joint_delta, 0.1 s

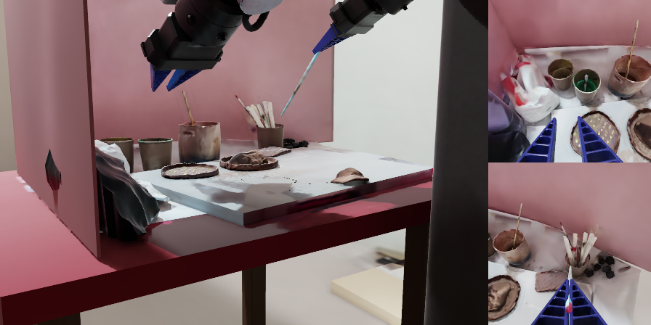R joints -20 -52 56 -126 18 57 -19, 402 -138 231, 83 21 -52, 26 -97 3, 3. L joints -11 54 -53 -116 -28 53 3, 394 225 172, 84 -4 -55, -5 -100 -1, 26. Camera -396 696 215, 76 -62 -18, -63 -78 0

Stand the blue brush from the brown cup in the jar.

R401619523526429624433497 L516524520450550517536501
